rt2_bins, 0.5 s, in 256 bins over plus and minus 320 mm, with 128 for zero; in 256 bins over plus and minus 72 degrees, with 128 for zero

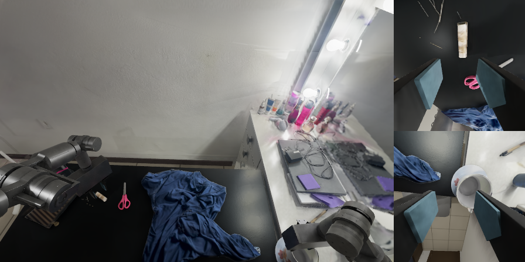R 228 -336 176, 3 0 -100, 7 -100 0, 48. L 467 420 61, -17 0 -99, 82 -55 -14, 44. Base. Camera 78 -1 848, 69 -2 -72, -1 -100 1

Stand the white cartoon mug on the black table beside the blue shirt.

0 125 128 126 127 130 129 105 128 129 126 128 130 129 119 128 128 128
